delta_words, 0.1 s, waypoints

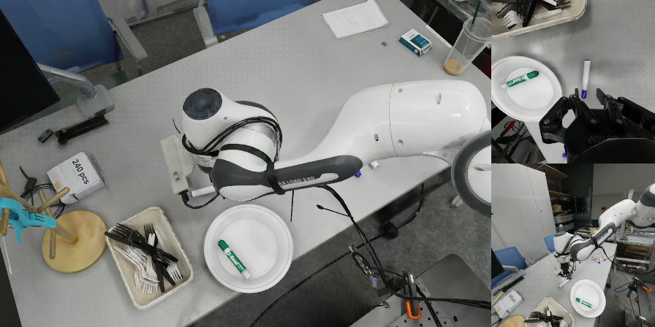R -77 852 401, -1 100 5, -32 -5 95, 48. Camera 934, 0 89 47, 100 0 0

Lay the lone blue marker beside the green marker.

R left 8 down 20 away 5 tipnear 3 cw 3
